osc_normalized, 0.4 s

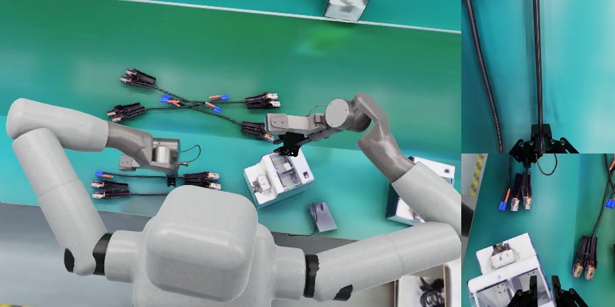R 340 -150 217, -6 50 -86, 99 12 1, 17. L 269 154 20, 1 1 -100, 100 6 1, 5. Camera -16 -40 1217, 31 2 -95, 10 -99 1

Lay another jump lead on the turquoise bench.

[0.000, 0.000, 0.000, 0.000, 0.000, 0.000, 0.49, 0.000, -0.001, -0.017, 0.007, -0.007, -0.004, 0.48]
